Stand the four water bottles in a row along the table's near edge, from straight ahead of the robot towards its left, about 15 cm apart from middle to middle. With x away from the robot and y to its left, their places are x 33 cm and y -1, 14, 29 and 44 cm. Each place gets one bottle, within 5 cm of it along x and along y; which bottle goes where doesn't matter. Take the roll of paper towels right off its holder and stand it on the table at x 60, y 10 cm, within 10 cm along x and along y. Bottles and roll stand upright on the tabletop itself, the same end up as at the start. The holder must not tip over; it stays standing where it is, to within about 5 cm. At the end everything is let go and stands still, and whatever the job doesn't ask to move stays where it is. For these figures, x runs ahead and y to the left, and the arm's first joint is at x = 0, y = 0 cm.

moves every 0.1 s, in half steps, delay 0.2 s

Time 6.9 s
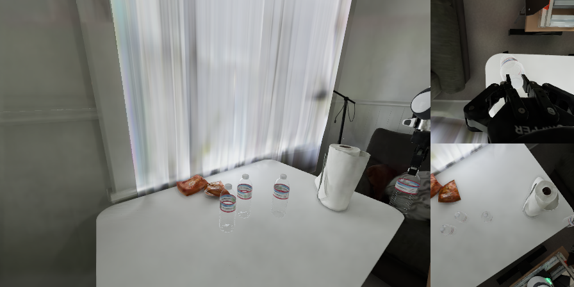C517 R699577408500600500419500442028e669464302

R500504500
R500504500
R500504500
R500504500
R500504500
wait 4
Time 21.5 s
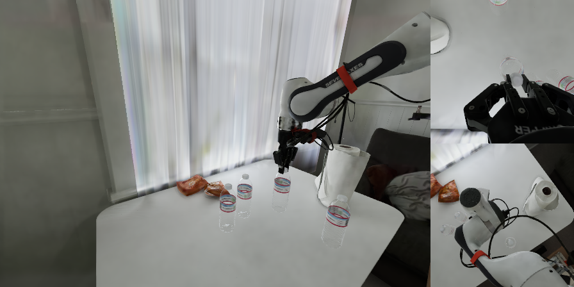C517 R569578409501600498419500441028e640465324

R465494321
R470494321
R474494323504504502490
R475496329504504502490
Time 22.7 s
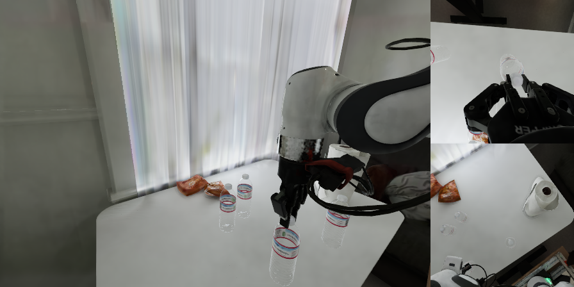C517 R545577337501600498420499440028e649463303

R511550488
R512556497
R511550498
R509542499
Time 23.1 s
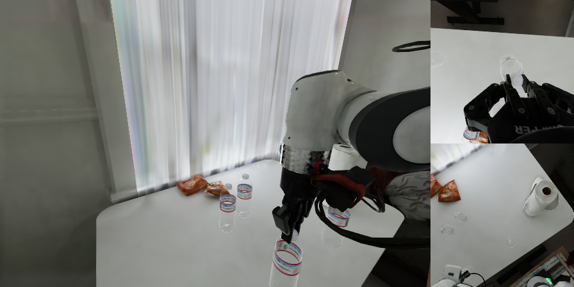C517 R544581331500600499420499441028e649463302

R507530500
R507520500
R508514502
R508510502
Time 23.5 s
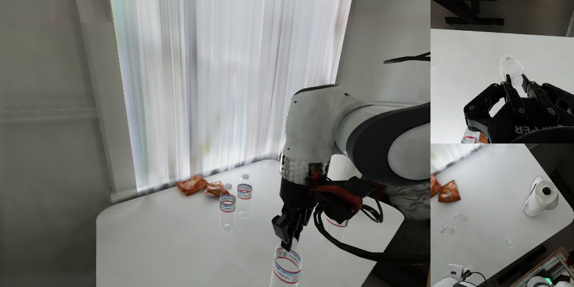C517 R544586330500600498419499441028e646463304

R508510502
R509508503
R509506506504500499530
R510504508503500498530
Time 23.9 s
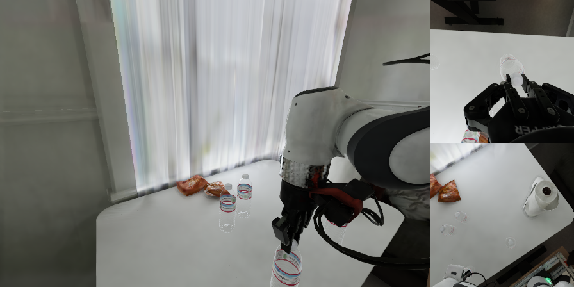C517 R544587330500600498419499442028e646463304

R509504506502500499530
R509504503502500499523
R507504500502500499513
R506502498
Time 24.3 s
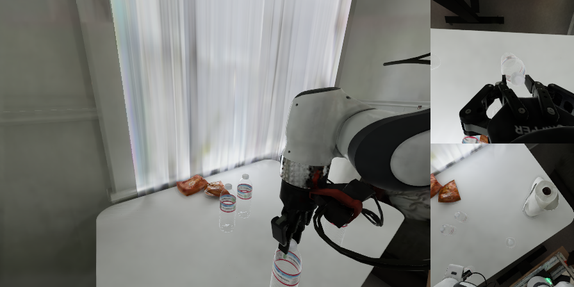C517 R544587331500600499419499442044e646463303

hold
hold
hold
hold
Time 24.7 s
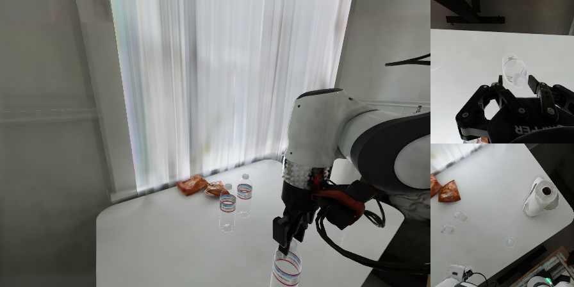C517 R545587331500600500419500442057e647463303

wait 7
R499486498
R499470498
R494440509
R489414519
R472418555
R456432589
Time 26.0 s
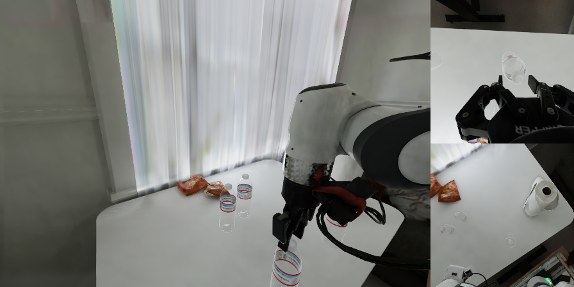C517 R545584331499600501419500442057e648463302

R436464631494498494500
R419492657491496494500
R404516670490494492500
R396532675489494491500
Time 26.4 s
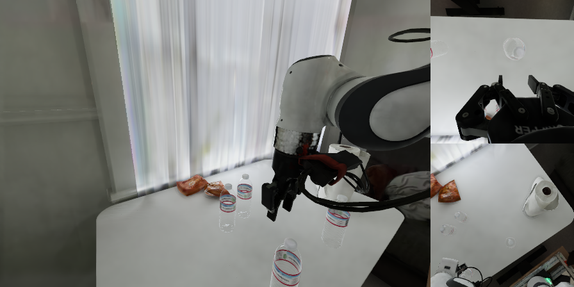C517 R539572344496600504417499444057e647463304

R391536676489494491500
R388534675490494492500
R398530657490494492500
R411526636492494491500
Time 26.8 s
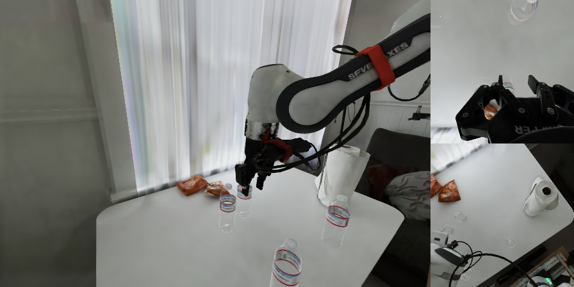C517 R527574370497600504417499444057e632466319

R431520599493494493500
R449516568493492493500
R468512538494492494500
R482508519494492494500
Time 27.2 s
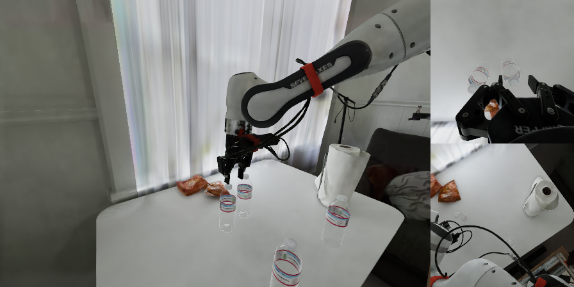C517 R516576389498600502417499444057e620474332

R491508511496494493500
R496508508496494493500
R497508507496494493500
R499510506496494493500
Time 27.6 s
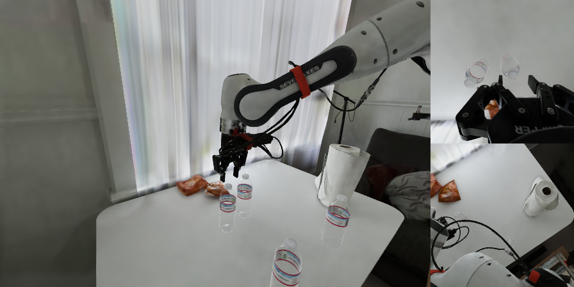C517 R513576391498600501417499444057e616476335

R496510505497494495500
R496508505
R497504502
hold
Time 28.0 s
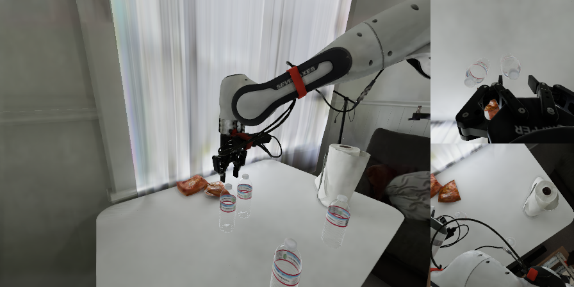C517 R513577392500600500418500442057e615478336

hold
R501496497
R503498498
R503498498
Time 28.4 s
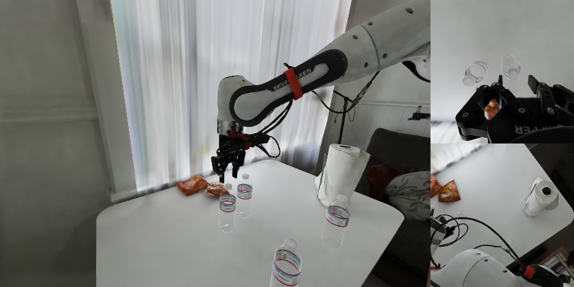C517 R512578392501600500419500442057e614478337

R504498499
R503498498
R503498498
R503498498
R503498498
R502510496
R504520495
R504540495
R502558496
R497560499
R492554503
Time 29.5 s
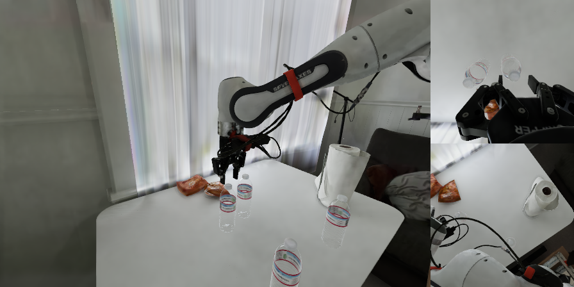C517 R513579392501600499419501441057e614479337

R489538505
R489524505503500505500
R489514505503500505460
R489510505503500505460
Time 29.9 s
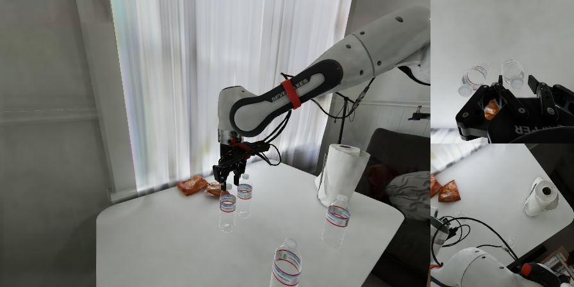C517 R514586391503600498419501441057e613480338

R489510505503500505460
R489510505503500505460
R493510504502500503464
R497510502502502503472
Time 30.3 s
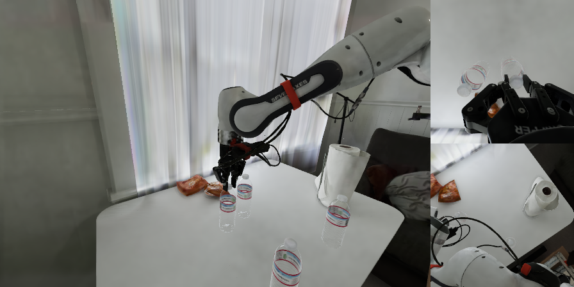C517 R513586391502600498419500441031e613480338

R498510504501502502472
R499510503501502502472
R501510502
R500510500
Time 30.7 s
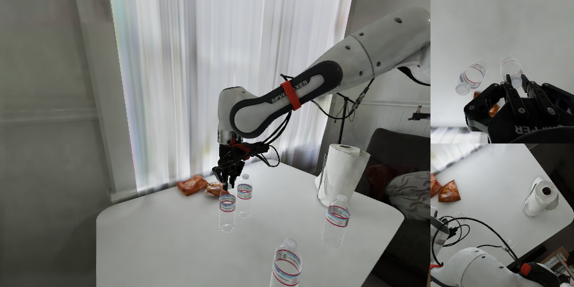C517 R512586392500600499419500441027e613480338

R502510499
R502510499
R502500499
R502490499
R502470499
R502448499
R502442499
R502436499
R502438499
R503444498
R505450497
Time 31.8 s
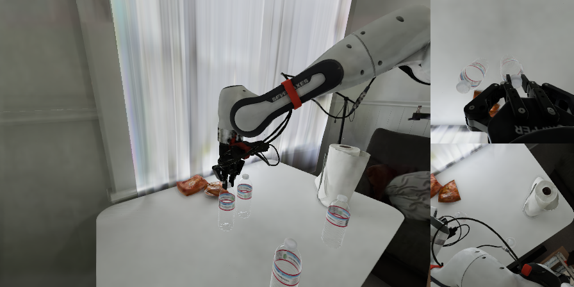C517 R512584392499600500419499441027e613479338

R507454496
R507456496
R507460496
R507472493
